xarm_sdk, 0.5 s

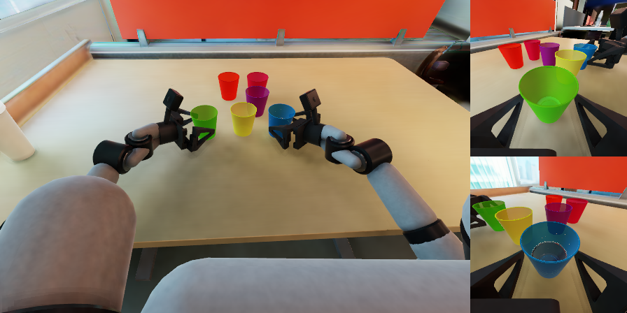R 568 -83 45, 72 64 -26, 66 -75 1, 88. L 558 151 47, 60 -77 -21, -79 -61 0, 88. Base. Camera 64 56 424, 69 0 -72, 1 -100 1
right.set_servo_cartesian([568.0, -82.8, 45.0, 177.6, -75.2, 43.9])
right.set_gripper_position(835)
left.set_servo_cartesian([557.9, 151.4, 47.1, 179.5, -78.0, -51.8])
left.set_gripper_position(836)
base.move(0.0, 0.0, 0.0)

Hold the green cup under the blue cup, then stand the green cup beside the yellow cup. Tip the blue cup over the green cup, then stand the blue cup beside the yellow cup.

right.set_servo_cartesian([524.5, -126.6, 89.0, 177.9, -76.0, 43.3])
right.set_gripper_position(848)
left.set_servo_cartesian([521.9, 203.1, 90.0, 182.1, -78.6, -54.0])
left.set_gripper_position(850)
